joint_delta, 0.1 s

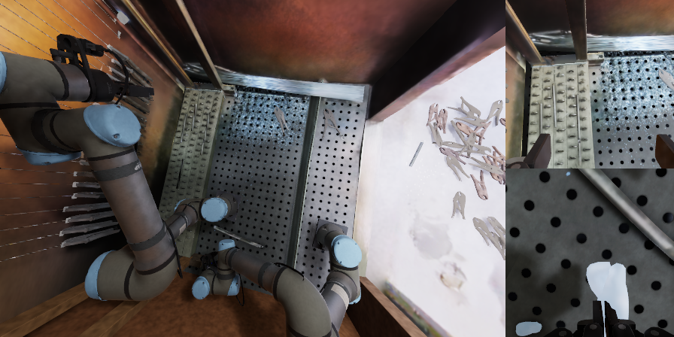R joints 197 -57 98 -132 -88 68, -312 249 147, -1 1 -100, 62 -79 -1, 6. L joints 109 -107 79 -88 -97 15, 378 549 713, 48 1 -88, 2 -100 0, 88. Camera 187 60 1160, 8 15 -99, 26 -96 -13

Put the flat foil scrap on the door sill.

R499492503508495505494
